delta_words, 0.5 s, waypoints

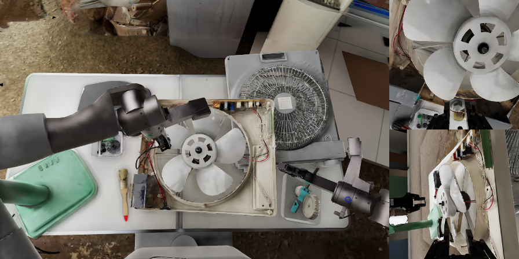R 276 745 123, -77 45 46, 47 88 -7, 26. L -58 774 207, 14 99 3, 37 -2 -93, 23. Camera 979, 4 95 30, 100 -4 0

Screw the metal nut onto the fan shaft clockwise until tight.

R right 0 L right 80 up 7 near 16 tipnear 3 ccw 7 tipleft 2 close 23
